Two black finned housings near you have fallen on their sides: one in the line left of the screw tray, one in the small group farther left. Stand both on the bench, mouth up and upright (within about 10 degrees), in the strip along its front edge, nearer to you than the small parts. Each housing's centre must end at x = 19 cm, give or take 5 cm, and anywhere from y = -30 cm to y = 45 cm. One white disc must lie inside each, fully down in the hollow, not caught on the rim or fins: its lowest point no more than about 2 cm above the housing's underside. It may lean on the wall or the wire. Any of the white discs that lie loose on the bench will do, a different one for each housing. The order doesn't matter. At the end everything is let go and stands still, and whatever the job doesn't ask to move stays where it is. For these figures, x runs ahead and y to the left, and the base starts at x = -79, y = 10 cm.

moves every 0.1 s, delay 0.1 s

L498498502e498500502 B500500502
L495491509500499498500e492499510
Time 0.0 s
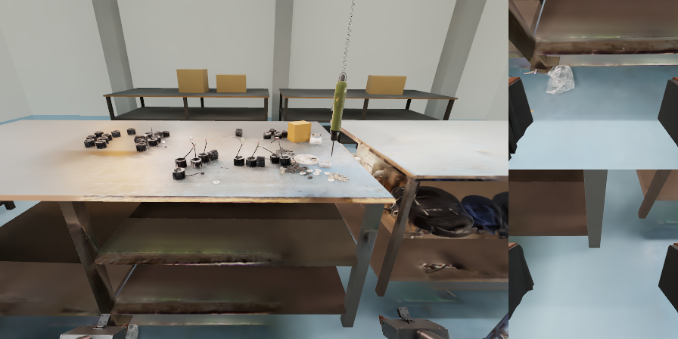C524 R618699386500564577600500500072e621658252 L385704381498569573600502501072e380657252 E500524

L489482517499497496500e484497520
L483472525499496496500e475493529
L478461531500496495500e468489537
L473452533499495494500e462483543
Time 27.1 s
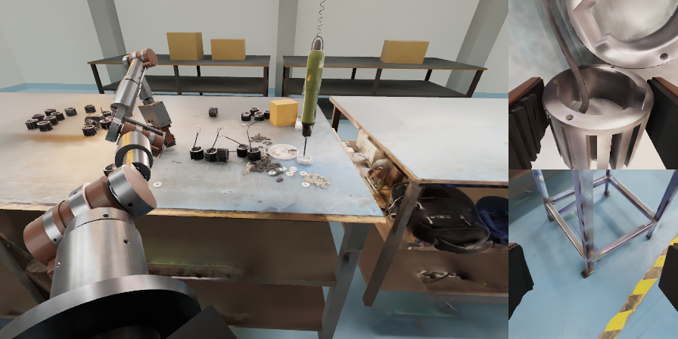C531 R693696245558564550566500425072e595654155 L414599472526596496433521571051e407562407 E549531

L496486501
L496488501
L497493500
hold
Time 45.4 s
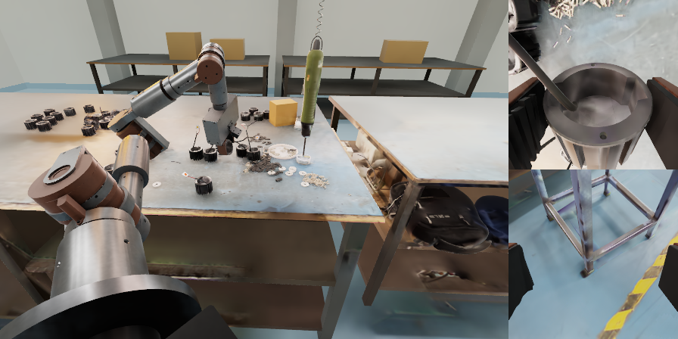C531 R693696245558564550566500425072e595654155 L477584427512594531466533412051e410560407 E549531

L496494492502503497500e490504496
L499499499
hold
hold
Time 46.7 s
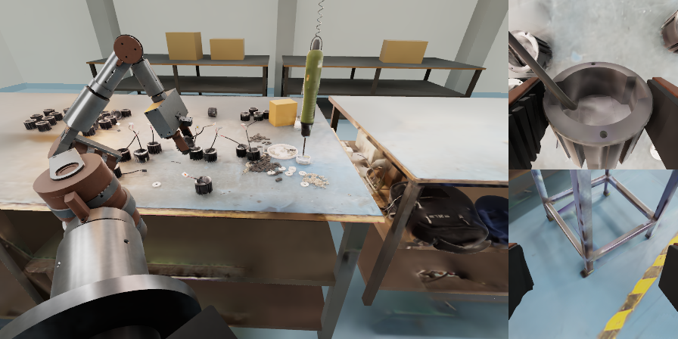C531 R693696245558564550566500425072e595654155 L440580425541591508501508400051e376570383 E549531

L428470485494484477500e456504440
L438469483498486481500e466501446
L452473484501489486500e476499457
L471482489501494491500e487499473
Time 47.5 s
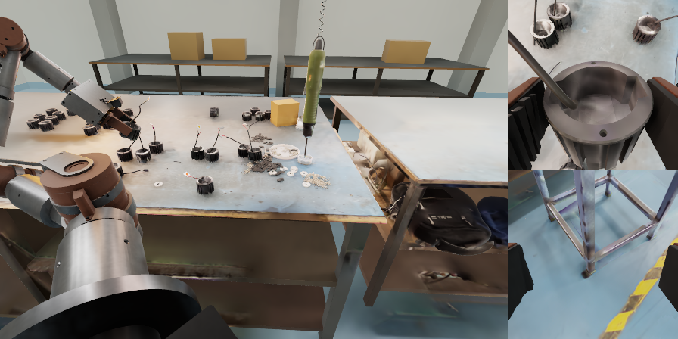C531 R693696245558564550566500425072e595654154 L411566418566574516524500403051e358573357 E549531

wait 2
L496501498501500498500e499506496
L485505493504497495500e496518485
L473512488507494491500e495536471
L466522482508493486500e499553461
L468534478507492482500e508567457
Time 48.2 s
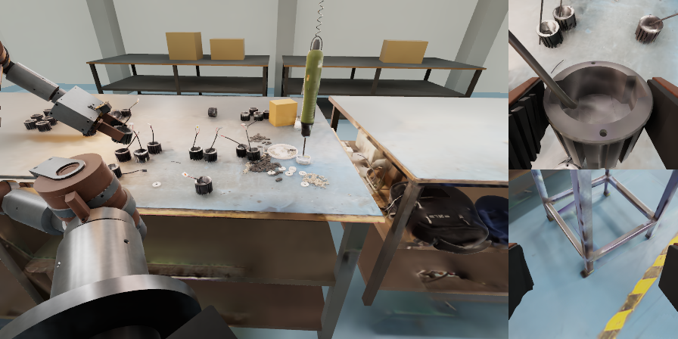C531 R693696245558564550566500425072e595654155 L402571413572564527531505405051e359586348 E549531

L476545477506492480500e519575457
L487551478506493480500e530575461
L498550481504494482500e537568468
L506541487502496485500e535553478
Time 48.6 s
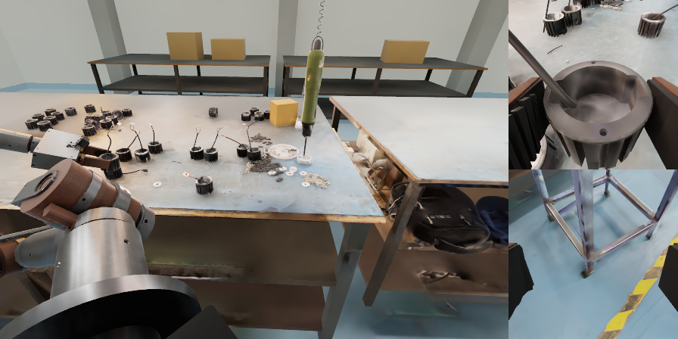C531 R693696246558564550566500425072e595654155 L396592403584537540542502409051e368614332 E549531

L507526493502498490500e524532487
L503510497501499496500e511513495
L501502499
hold
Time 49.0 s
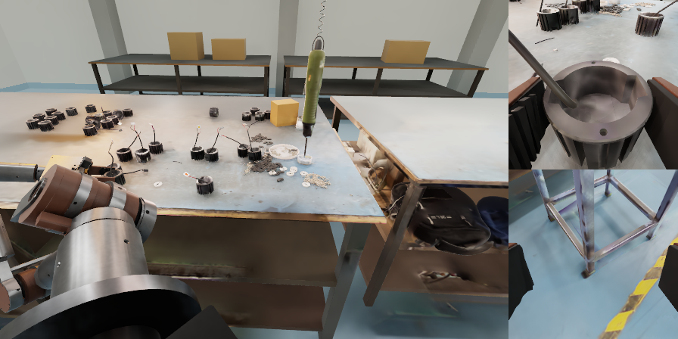C531 R693696245558564550566500425072e595654155 L398597402586532541543500410051e374623329 E549531

hold
hold
L498506499
L497511497
L497512497
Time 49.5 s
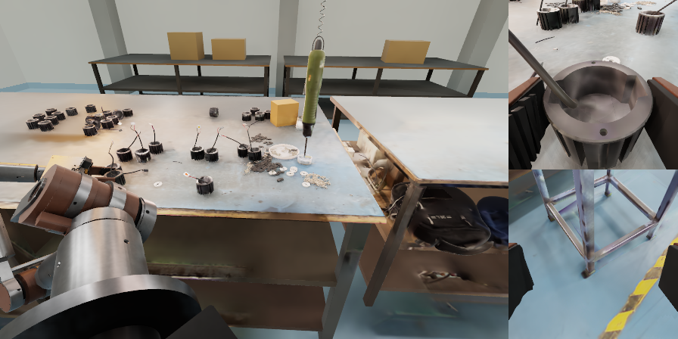C531 R693696245558564550566500425072e595654155 L397599402585532541543501410051e375624328 E549531

L498509499
L499505500
L500502500501500500517
L500500500501500500517
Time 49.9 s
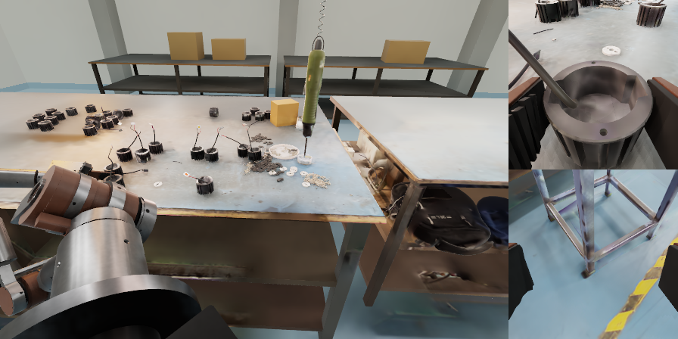C531 R693696245558564550566500425072e595654155 L397601401586531541543501410064e376625328 E549531

L500500500500500500507
hold
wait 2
L495498497
L490495495
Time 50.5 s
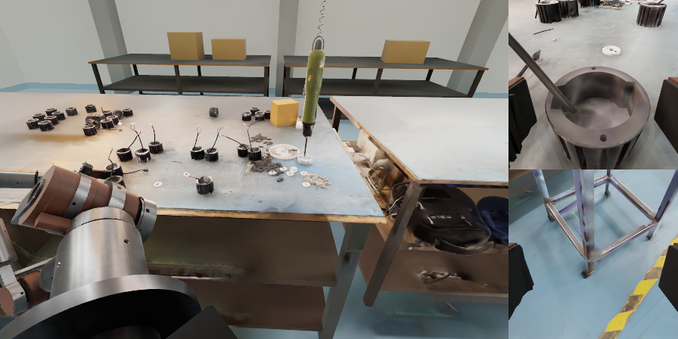C531 R693696245558564550566500425072e595654155 L396602401586531541543501410067e376625327 E549531

L488494495
L489495495
L490495495
L490495495
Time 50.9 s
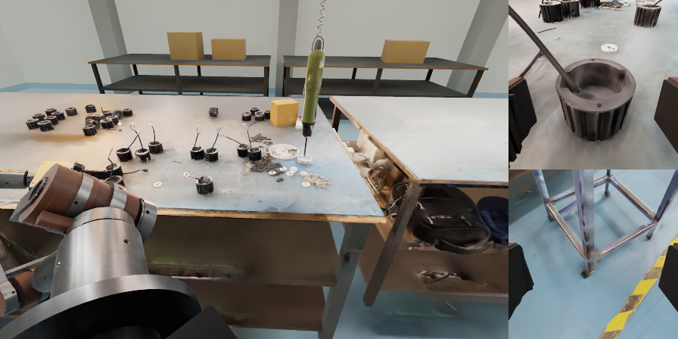C531 R693696245558564550566500425072e595654155 L391600398585531541543500410067e373622326 E549531

L491496496
L492496497
L493496497
L494497497
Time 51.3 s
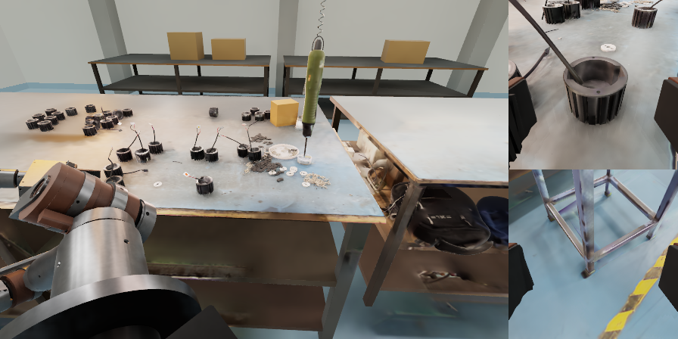C531 R693696245558564550566500425072e595654155 L387598397585531541544500410067e371619325 E549531

L497493499500500500495
L499488500500501500495
L500486500500501500490
L500486500500500500490
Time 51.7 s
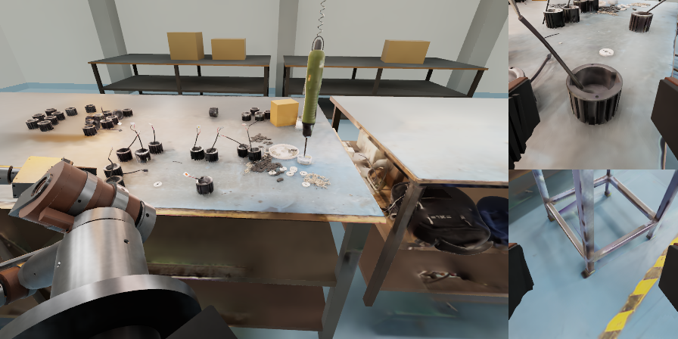C531 R693696245558564550566500425072e595654155 L387594396586531540543500409059e369617325 E549531

L500488500500500500490
L500494500500500501490
L500499500500500501490
L500500500500500500490
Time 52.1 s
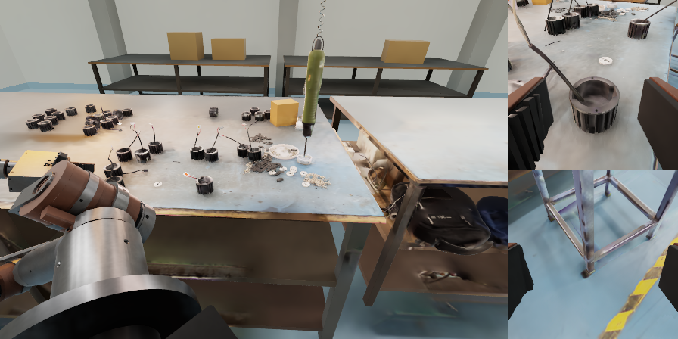C531 R693696245558564550566500425072e595654155 L387591396586532541543501410042e368615326 E549531

L500500500500500500490
L500500500500500500493
hold
hold
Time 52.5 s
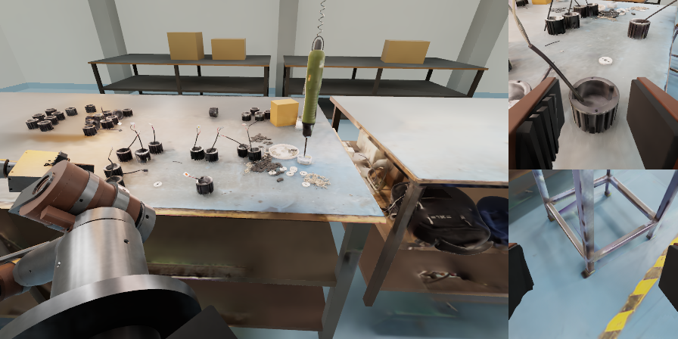C531 R693696245558564550566500425072e595654155 L387591396586532541543501410035e367614326 E549531

hold
L501498500501502504500e496495502
L503493501504508514500e487479510
L506487502507516525500e478461520
L509484504509524533500e474446529
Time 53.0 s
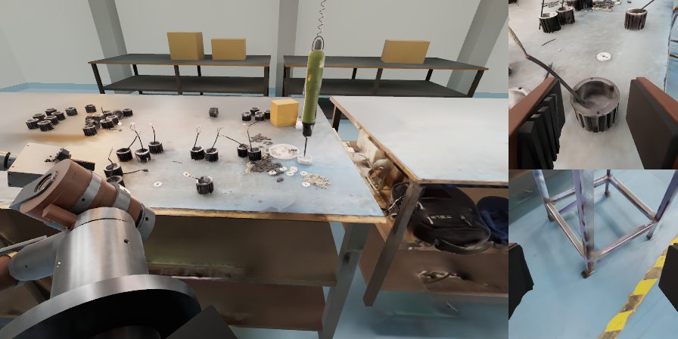C531 R693696245558564550566500425072e595654155 L388588397583546533530514405034e363606331 E549531

L511484505509529536500e477438535
L511487505507531535500e485438539
L510490505504531531500e493444538
L508494504501526524500e498456532
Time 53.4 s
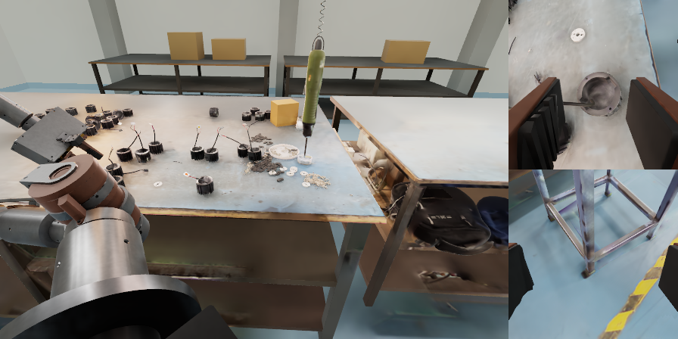C531 R693696245558564550566500425072e595654154 L392582398559581507475526407034e356585344 E549531

L506497503500516515500e501474520
L503499502500506506500e501490508
hold
hold
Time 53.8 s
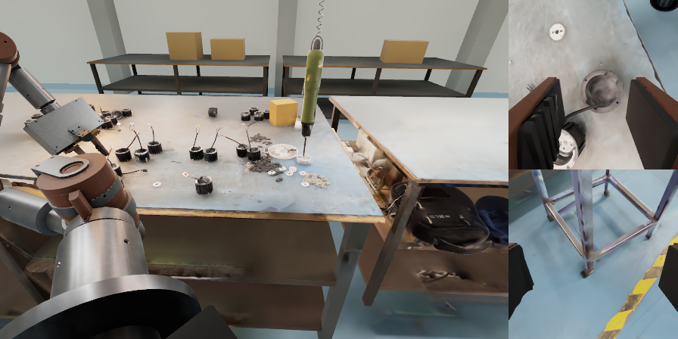C531 R693696245558564550566500425072e595654155 L394582399548588499459522411034e356574352 E549531

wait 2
L509501505501504503500e502494507
L532506517502515512500e508480526
L556516526502527520500e517468547
L568529522500534523500e526466557
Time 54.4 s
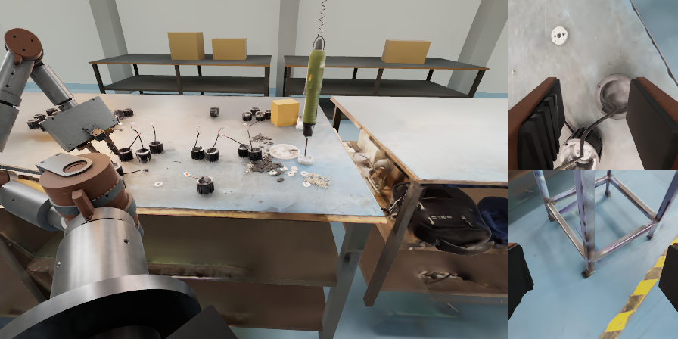C531 R693696245558564550566500425072e595654154 L406584406533594493438516423034e360569360 E549531

L563536511498533520500e529473552
L542529502498523513500e522485535
L517513499499509505500e510495514
L503503499
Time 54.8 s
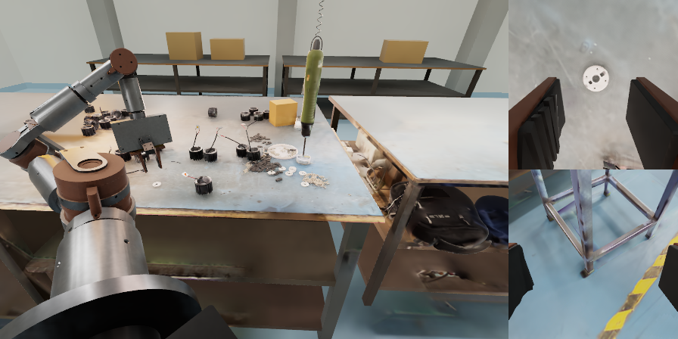C531 R693696245558564550566500425072e595654154 L425595409510598484415500448034e368561375 E549531

hold
hold
hold
hold
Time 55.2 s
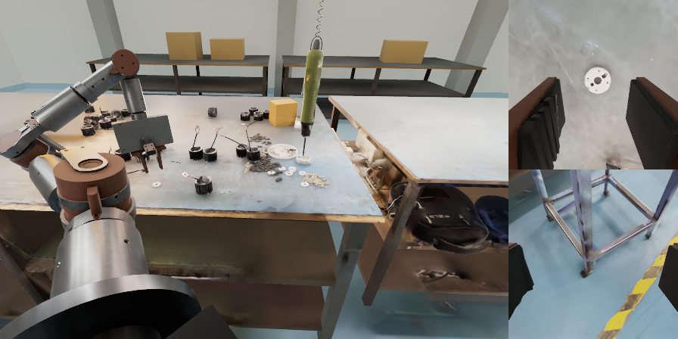C531 R693696245558564550566500425072e595654154 L425596409510598484415500448034e367561374 E549531

L500511500e497500496
L500532500e491499486
L499536498e490499484
L497519497e495500491
L498504499
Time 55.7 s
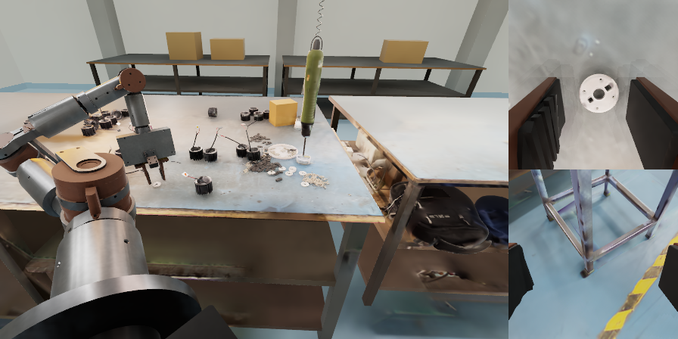C531 R693696245558564550566500425072e595654154 L424606408510598484415500448034e365560371 E549531

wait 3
L500501500
L500502500
L500502500
L500503500
L500503500
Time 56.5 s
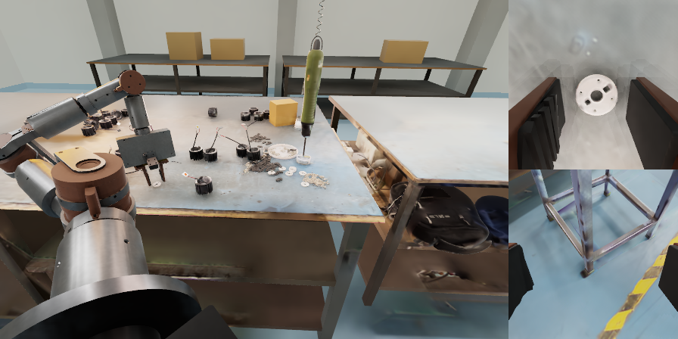C531 R693696245558564550566500425072e595654154 L424607408510598484415500448034e365561370 E549531

L500503500
L500503500
hold
hold
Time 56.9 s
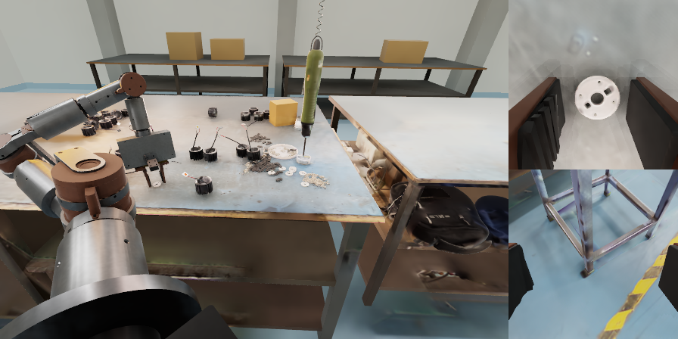C531 R693696245558564550566500425072e595654154 L424608408510598484415500448034e364561370 E549531

hold
hold
hold
L500501500
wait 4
L500501500500500500486
L500501500500500500486
L500500499500500500495
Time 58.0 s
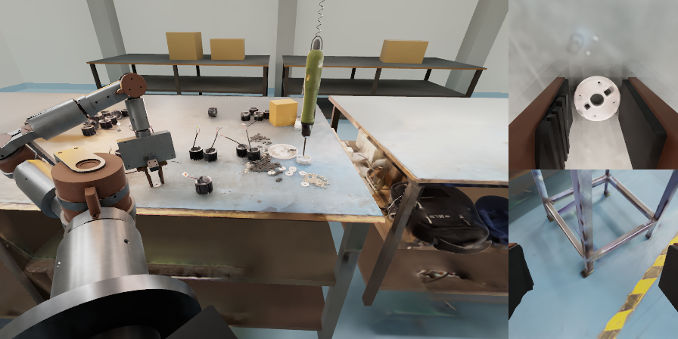C531 R693696245558564550566500425072e595654154 L424608408510598484415500448025e364561370 E549531

hold
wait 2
L500494500500500500506
L500488500
L501486501
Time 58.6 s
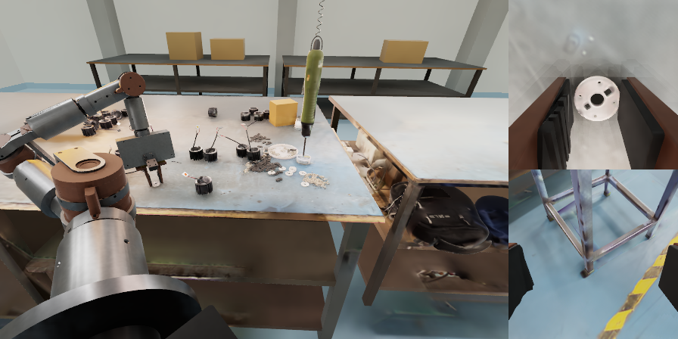C531 R693696245558564550566500425072e595654154 L424606408510598485415500447025e365561370 E549531

L501486501
L501486500
L501487500
L500493500
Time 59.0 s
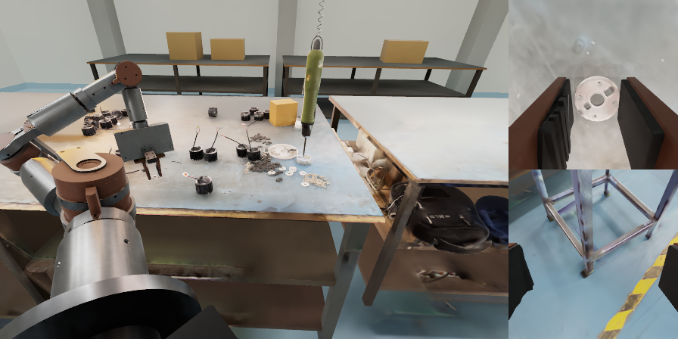C531 R693696245558564550566500425072e595654154 L424600408510598485415501447025e366561372 E549531

hold
hold
hold
L492495499500502500500e499501498
L472484497501505501500e494503492
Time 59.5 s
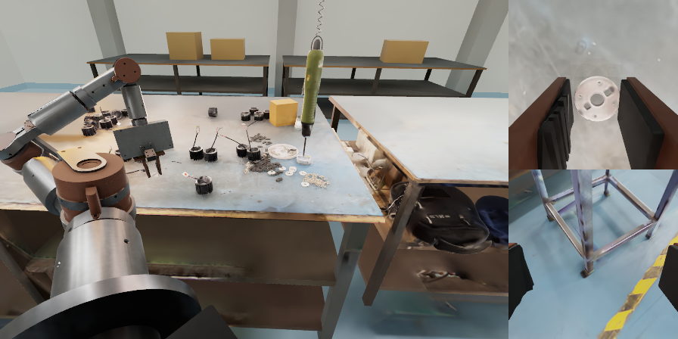C531 R693696245558564550566500425072e595654154 L421598408509598484413499450025e365561371 E549531

L451474491501508501500e490506484
L441471484500509500500e488508480
L445475481500508499500e489509481
L464484486500505498500e493507487
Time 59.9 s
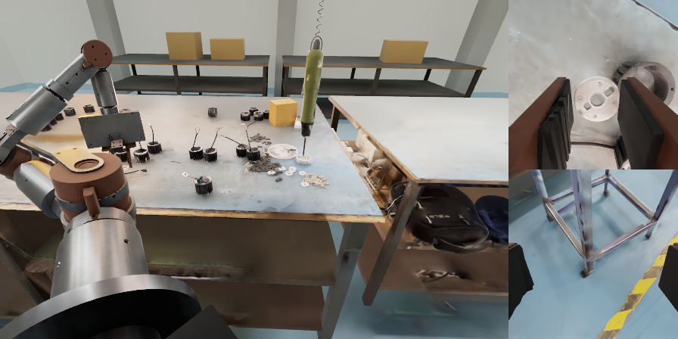C531 R693696245558564550566500425072e595654155 L400588402506598483408499461025e362563367 E549531

L487494494e497503494
L498499499
hold
hold
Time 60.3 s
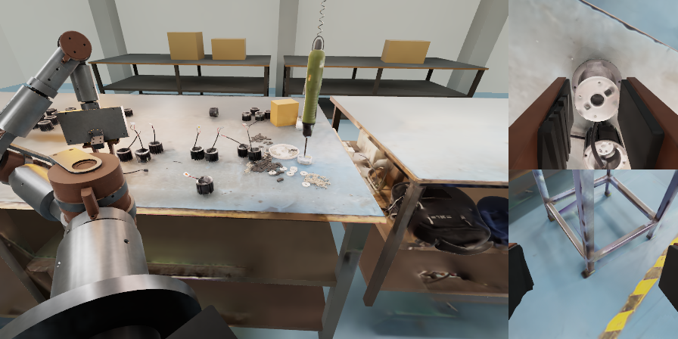C531 R693696245558564550566500425072e595654154 L397586400507598483408500462025e361565364 E549531

hold
L499510501e498505496
L500529502e496514490
L500533501e496517489
L500517500e498510494
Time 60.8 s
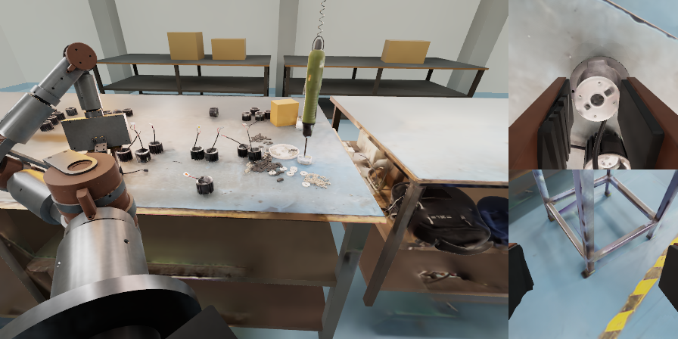C531 R693696245558564550566500425072e595654154 L397596401507598482408500462025e360568362 E549531

L500504500
hold
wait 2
L499504500
L499508500
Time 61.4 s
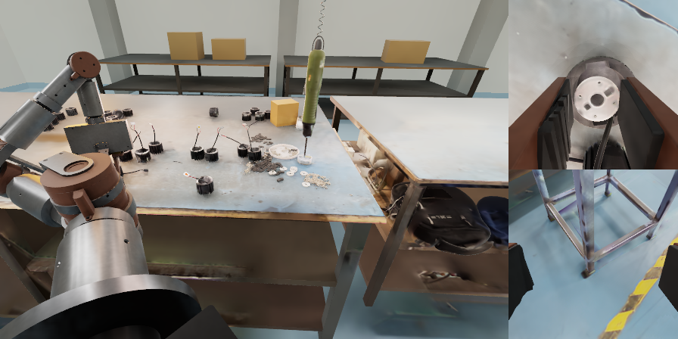C531 R693696245558564550566500425072e595654154 L397597401507598483408500462025e359569360 E549531

L499505500e495490490
Le496489492
L498500498500500501514
L500500499500500500506
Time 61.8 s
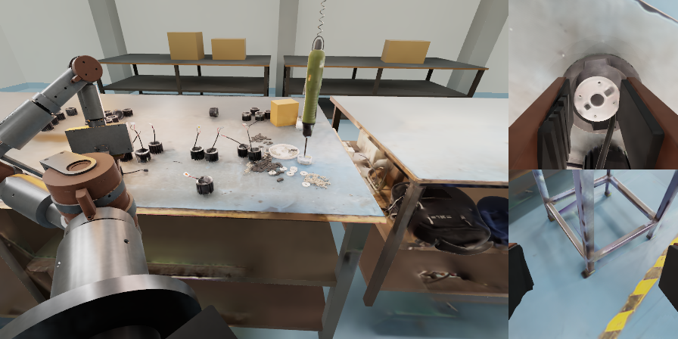C531 R693696245558564550566500425072e595654154 L397598401507598483408500462033e358567358 E549531

hold
hold
hold
hold
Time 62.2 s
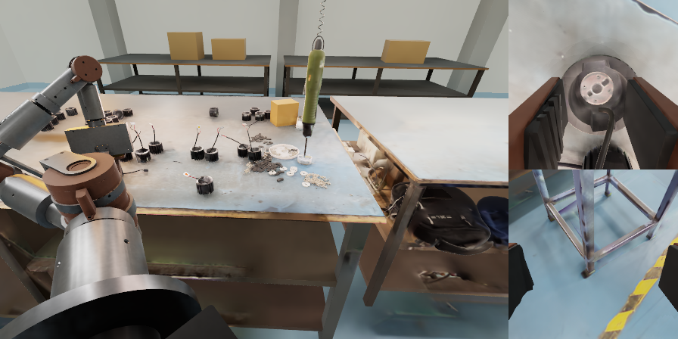C531 R693696245558564550566500425072e595654154 L396598401507598483408500462031e358566358 E549531

hold
L500494500
L500488500
L500486501e497475494
L500486501e496469491
L498486499
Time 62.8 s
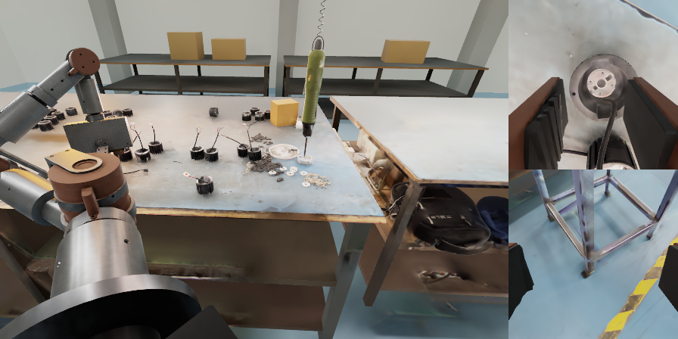C531 R693696245558564550566500425072e595654154 L397593401507598483407500462031e358561358 E549531

L499486499
L500486500e499476494
L500489500e499472490
L498495499
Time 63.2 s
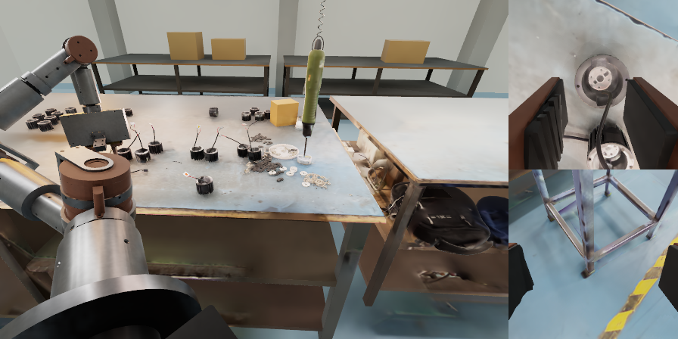C531 R693696245558564550566500425072e595654154 L397587401507598483407500462031e358554356 E549531

hold
hold
hold
L501498500e500498501
L503495502501499502500e502492502
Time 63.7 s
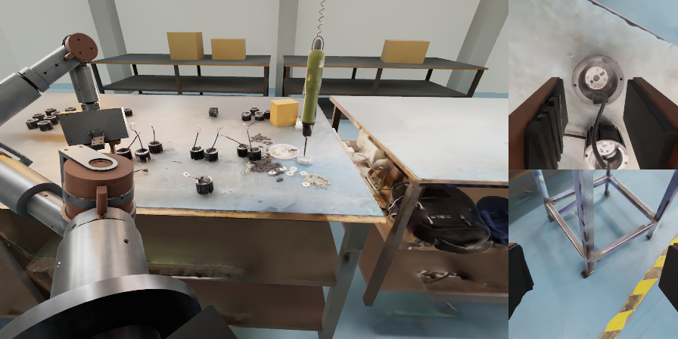C531 R693696245558564550566500425072e595654155 L397586401507598483408500461031e358549356 E549531

L507492505501497504500e504484504
L511488506501496505500e506478507
L516486507502496506500e509473509
L521486509502496506500e512469511
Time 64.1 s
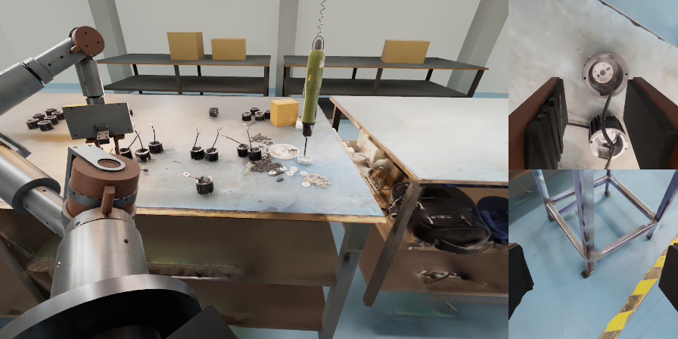C531 R693696245558564550566500425072e595654155 L401582404502599486410495456031e360541358 E549531

L525487509502496507500e516467514
L530489508501495507500e519467517
L534492508500495506500e522468519
L536497506500496506500e525470521
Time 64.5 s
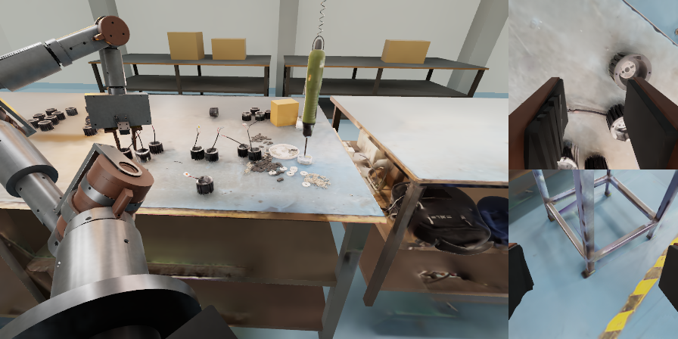C531 R693696245558564550566500425072e595654154 L416577408493599488415488449031e369527365 E549532

L538502504499496506500e526474522
L538505502498495505500e527478522
L536509499497495504500e527482522
L533511497497495504500e525487520
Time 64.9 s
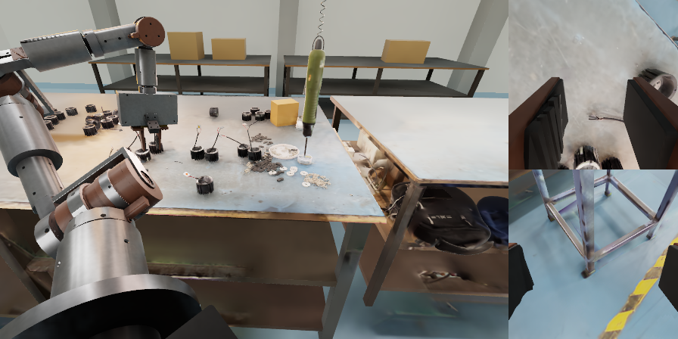C531 R693696245558564550566500425072e595654154 L432579409488598485420482443031e380518374 E549532

L529512497496496503500e523490519
L525512496496496502500e520494517
L520512496497496502500e516496513
L515509496498497502500e512498510
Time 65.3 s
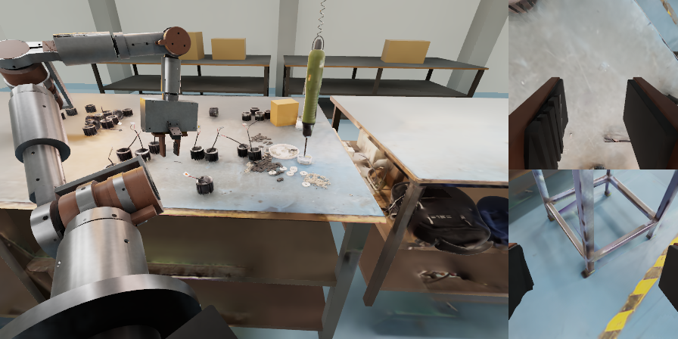C531 R693696245558564550566500425072e595654154 L441583408487597480424477439031e386516380 E549532

L508505498e507499506
L503502499e502500502
hold
hold
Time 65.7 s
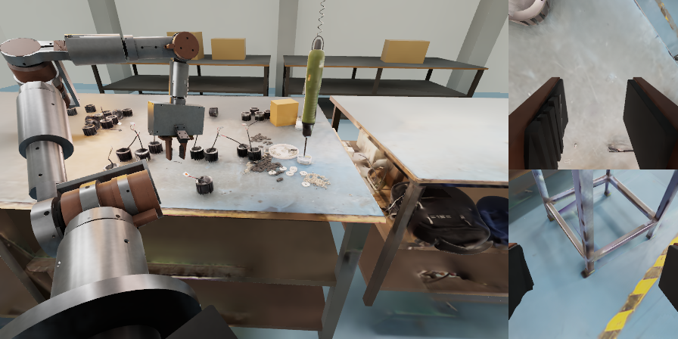C531 R693696245558564550566500425072e595654154 L443584407486597479425476439031e389515382 E549532

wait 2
L502499502e501500501
L507496506501499499500e506494501
L514492511502497499500e513487500
L521489516503497499500e521481502
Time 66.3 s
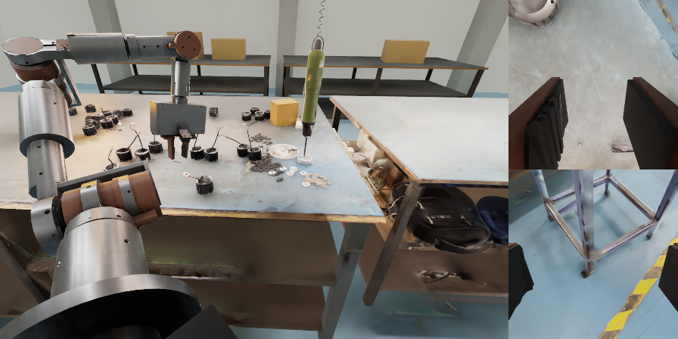C531 R693696245558564550566500425072e595654154 L448582410488597481426478436031e394511383 E549532

L530487521505497498500e529477503
L540486524506497498500e537475505
L550488525505498498500e546476508
L559492525505500497500e554479511
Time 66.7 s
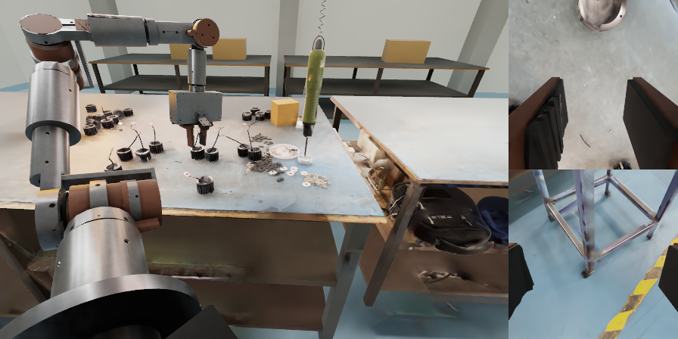C531 R693696245558564550566500425072e595654154 L463577419492599487428486432031e407504385 E549532

L568498524505501496500e559484512
L576504520503501496500e564491514
L581513515502502496500e568499516
L583522510501503495500e567507515
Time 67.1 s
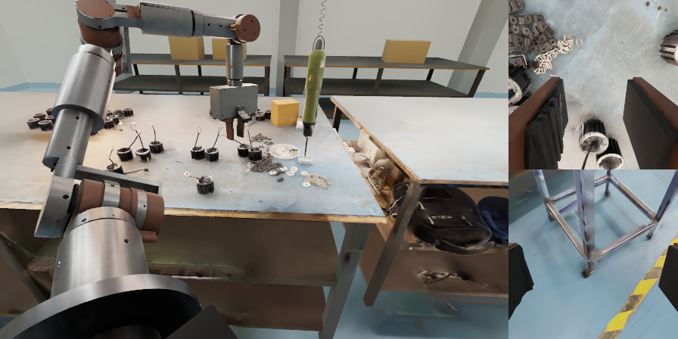C531 R693696245558564550566500425072e595654154 L495578429499600494426495433031e432500390 E549532

L580529504499503495500e564514515
L575535499497502495500e560520514
L568538495496502495500e554524512
L557537492496502496500e545525510
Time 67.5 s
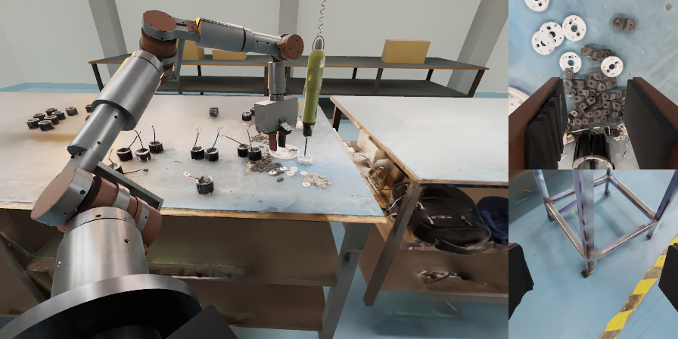C531 R693696244558564550566500425072e595654154 L530593429509599490424500435031e458507396 E549532

L545534492496501497500e536523507
L533527493497500497500e526518505
L519516495e514511503
L506506498e506505501
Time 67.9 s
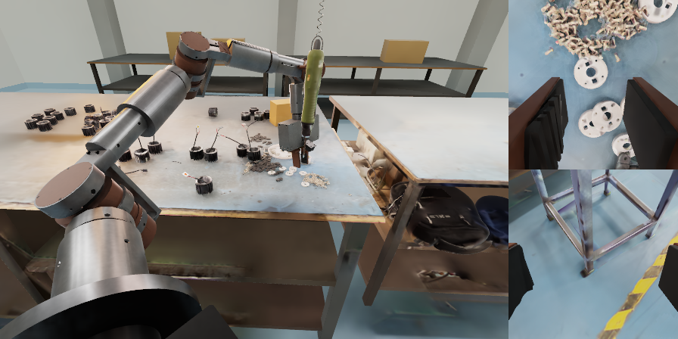C531 R693696245558564550566500425072e595654154 L542602427512598486423501436031e468513398 E549532

L501502499
hold
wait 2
L500504500e501503501
L500512501e501505503
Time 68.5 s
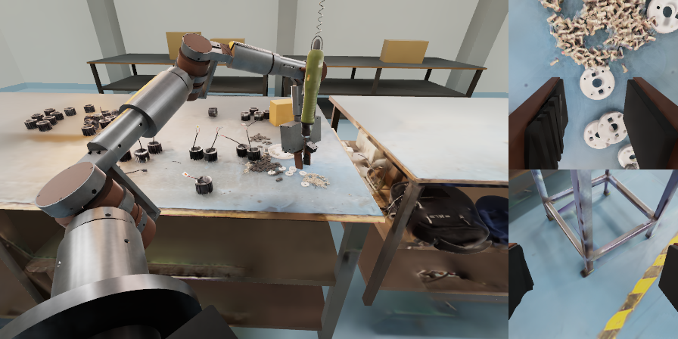C531 R693696245558564550566500425072e595654154 L543603426512598487423501436031e469514399 E549532

L500513501e502506503
L499507500e501503501
L500502500
hold
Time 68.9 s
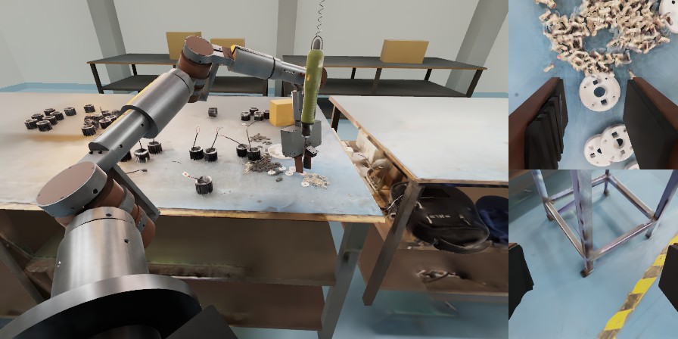C531 R693696245558564550566500425072e595654154 L543606426512598487423501436031e469515399 E549532

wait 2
L499501500
L498502501
L499502501
L499503501
L498503501e506495494
L498502501e507494493
